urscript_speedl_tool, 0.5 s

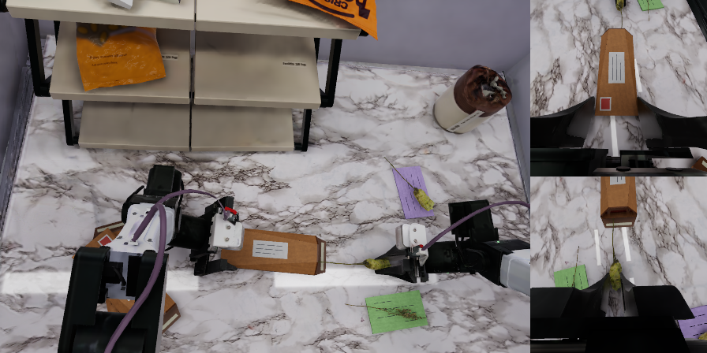R 361 839 145, -84 54 3, 7 4 100, 19. L 66 840 173, 91 40 -6, -7 0 -100, 80. Camera 858, 14 92 35, 99 -15 0

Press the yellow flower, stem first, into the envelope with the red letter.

speedl(in_tool([0.038, 0.005, 0.048, -0.01, 0.09, 0.01]), a=5) # right
rq_move(214) # right
speedl(in_tool([0.000, 0.000, 0.000, 0.00, 0.00, 0.00]), a=5) # left
rq_move(91) # left
